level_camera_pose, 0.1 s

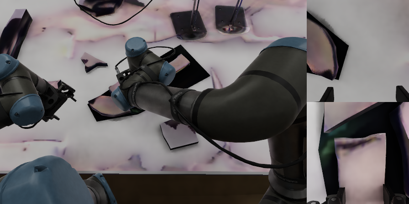R -56 837 534, 1 100 0, -40 0 92, 54. L -345 730 405, 18 98 11, -62 20 -76, 87. Camera 862, -1 86 51, 100 1 0
R486709383501600500460500592054 L414683351518598511438520424087

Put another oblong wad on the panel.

R486711383501600500460500592069 L414683351518598511438520424088
